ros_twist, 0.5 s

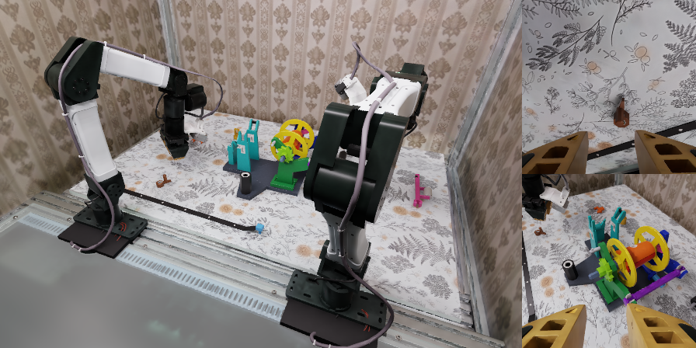R 266 -204 274, 42 79 -45, 89 -46 1, 28. L 249 260 94, -3 16 -99, -57 -81 -11, 33. Camera -405 -304 598, 76 31 -58, 38 -92 0

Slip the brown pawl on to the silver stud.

right_twist: {linear: {x: 0.000, y: 0.000, z: 0.000}, angular: {x: 0.00, y: 0.00, z: 0.00}}
right_gripper: {position: 0.028}
left_twist: {linear: {x: -0.004, y: 0.019, z: -0.024}, angular: {x: 0.00, y: 0.07, z: 0.09}}
left_gripper: {position: 0.033}
